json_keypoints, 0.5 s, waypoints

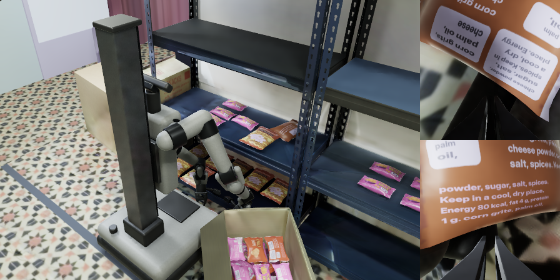R 221 -220 102, -44 43 -79, 82 -17 -54, 8. L 213 -55 111, -45 -42 -79, -63 -48 61, 7. Camera -892 -1052 1592, 63 53 -56, 65 -76 0
{"right": {"points": [273.1, -271.8, 196.9, 209.2, -217.7, 109.8, 232.6, -222.4, 94.3]}, "left": {"points": [267.0, -4.6, 205.5, 205.1, -61.8, 119.1, 221.9, -49.0, 102.7]}}

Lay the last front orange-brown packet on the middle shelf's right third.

{"right": {"points": [273.2, -261.6, 196.1, 208.9, -207.5, 109.3, 232.0, -212.2, 93.8]}, "left": {"points": [265.7, -12.1, 204.2, 203.8, -70.5, 118.5, 220.9, -57.6, 101.7]}}
